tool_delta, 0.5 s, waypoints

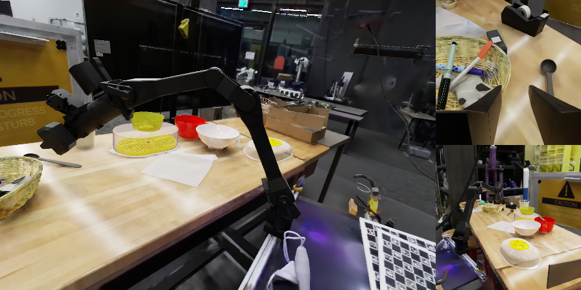R -372 235 470, -80 58 -12, -14 1 99, 29. Camera 337, 5 37 93, 99 -13 0

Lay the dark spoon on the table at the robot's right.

R482576487497502503502
